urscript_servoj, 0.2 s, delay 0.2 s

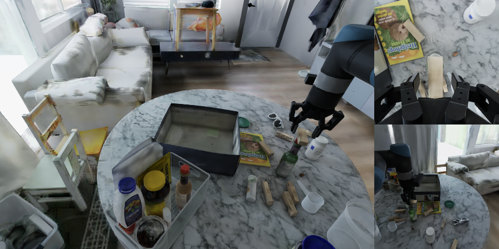R joints -215 -88 110 -112 -90 27, 470 -164 207, 0 0 -100, -88 -47 0, 52. Camera 376 437 585, 57 -54 -62, -66 -75 4
servoj([-3.7500, -1.5301, 1.9223, -1.9621, -1.5721, 0.4753])
rq_move(100)

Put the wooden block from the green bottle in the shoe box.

servoj([-3.7479, -1.5280, 1.9313, -1.9727, -1.5721, 0.4778])
rq_move(220)
